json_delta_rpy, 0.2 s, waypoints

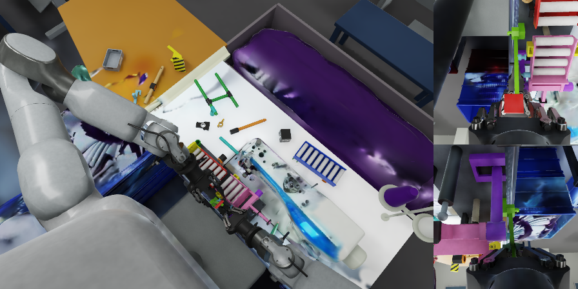R 240 67 96, -2 86 -52, -100 -3 -1, 8. L 236 63 176, 3 -73 -69, 100 3 0, 48. Camera 137 -34 1086, 24 25 -94, 73 -69 0

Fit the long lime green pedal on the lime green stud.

{"right": {"position": {"x": 0.4, "y": -0.1, "z": 0.0}, "grip": 0.00}, "left": {"position": {"x": -1.1, "y": -0.1, "z": -0.1}, "rotation": {"roll": 0.0, "pitch": 0.1, "yaw": 0.0}, "grip": 0.06}}
